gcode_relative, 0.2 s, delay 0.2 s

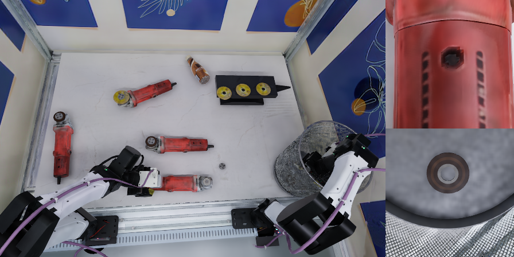R 133 -469 141, 2 -2 -100, -77 -63 0, 60. L 141 90 26, -3 -60 -80, -100 5 0, 49. Camera -18 23 925, 39 -10 -91, -6 -99 9

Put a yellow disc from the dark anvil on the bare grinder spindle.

T1 G91 G1 X4.2 Y-4.6 Z45.5 A-4.2 B-3.6 C0.2 S59.8
T2 G91 G1 X0.0 Y0.0 Z0.0 A0.0 B0.0 C0.0 S6.1
